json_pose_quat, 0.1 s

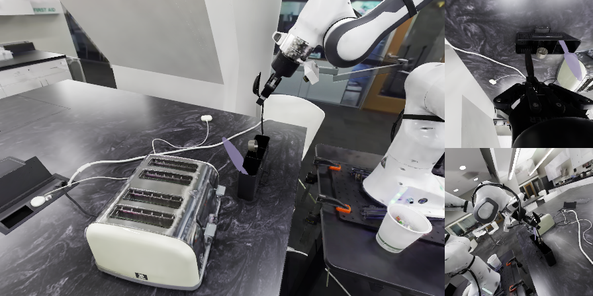R 456 -78 272, 41 -3 -91, 8 100 0, 14. Camera 395 639 550, 21 -80 -56, -96 -28 4
{"arm": {"position": [0.456, -0.078, 0.272], "rotation": [0.210, 0.040, 0.977, -0.009], "gripper": 0.014}}

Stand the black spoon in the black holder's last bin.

{"arm": {"position": [0.456, -0.077, 0.270], "rotation": [0.207, 0.040, 0.977, -0.009], "gripper": 0.000}}
